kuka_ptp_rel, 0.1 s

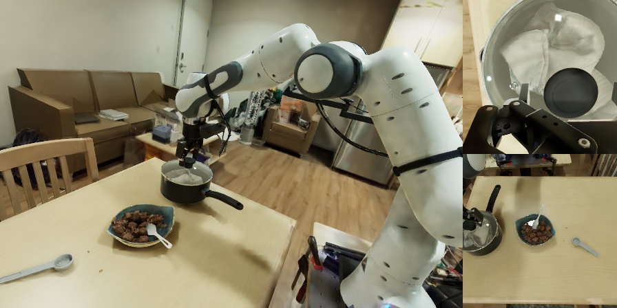R joints -8 43 -14 -87 12 127 -21, 666 -233 134, -2 1 -100, 7 100 1, 88. Camera 287 525 572, 25 -88 -40, -92 -35 20

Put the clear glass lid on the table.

PTP_REL {A1 0.13, A2 -0.55, A3 0.01, A4 -1.39, A5 0.15, A6 1.99, A7 -0.16}
